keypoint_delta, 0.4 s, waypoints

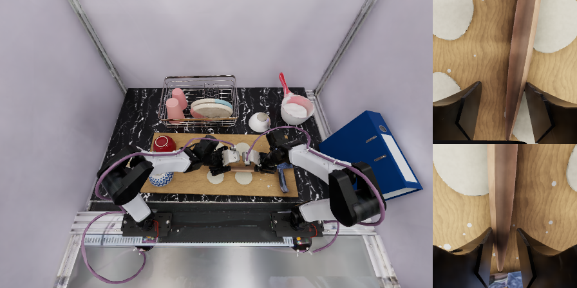R 195 817 349, -45 89 9, 0 -11 99, 30. L 26 810 365, 71 68 18, 11 15 -98, 56. Camera 854, -1 86 51, 100 1 0

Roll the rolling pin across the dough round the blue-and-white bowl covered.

R499478498501499519501504477 L500502495496499479513504471
